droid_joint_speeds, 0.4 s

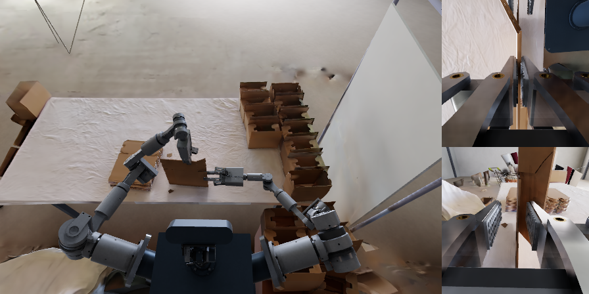R joints -71 88 67 -70 118 53 -103, 439 34 154, 7 99 -11, 100 -7 0, 27. L joints 6 97 -61 -73 -61 125 18, 452 116 281, 0 -1 -100, -100 8 0, 3. Camera -155 -49 1306, 56 1 -83, 1 -100 0

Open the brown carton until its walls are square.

[0.00, 0.04, 0.01, 0.10, 0.01, 0.03, -0.09, 0.74, 0.00, 0.00, 0.00, 0.00, 0.00, 0.00, 0.00, 1.00]
